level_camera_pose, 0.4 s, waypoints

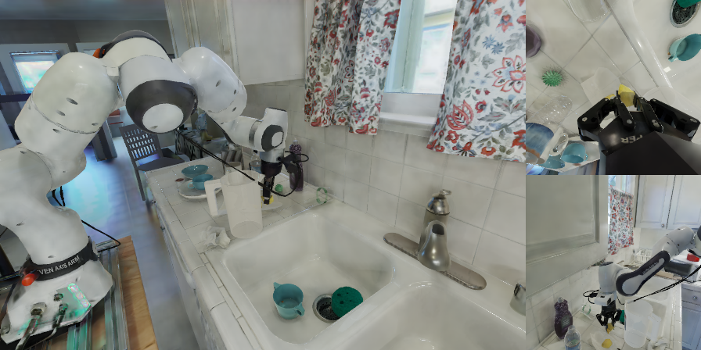R -22 472 884, -17 98 4, -18 0 -98, 30. Camera 532, -3 39 92, 100 8 0
R495618471483598504482500402030

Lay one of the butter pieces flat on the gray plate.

R463614492483599505470499405030
